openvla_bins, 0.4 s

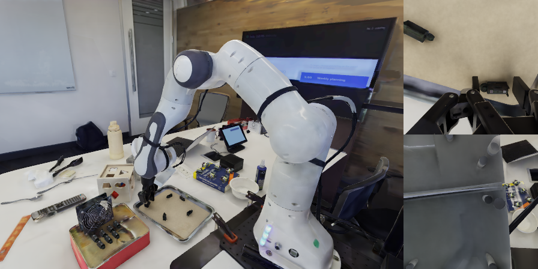R -249 323 937, -5 94 34, -31 30 -90, 45. Camera 664, 6 -94 -35

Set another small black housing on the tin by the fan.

128 128 128 128 128 128 132
